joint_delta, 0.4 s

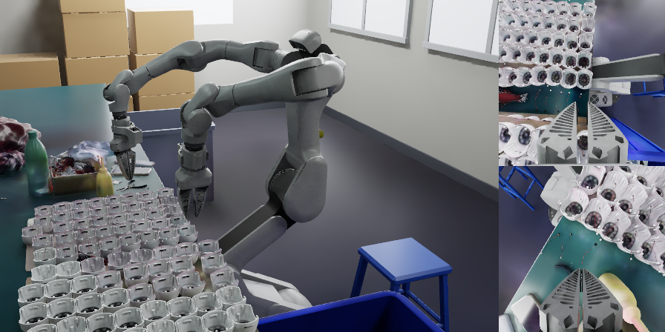R joints 14 -44 -136 -50 21 34 63, 301 -389 67, -5 7 -100, 86 52 -1, 2. L joints -31 63 125 -119 -44 45 -49, 194 186 144, 1 -24 -97, -100 -7 1, 24. Base. Camera 549 1662 847, -32 -88 -34, -94 35 0

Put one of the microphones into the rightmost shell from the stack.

R501501497501503501500498 L499501500503503495498501 B500500500
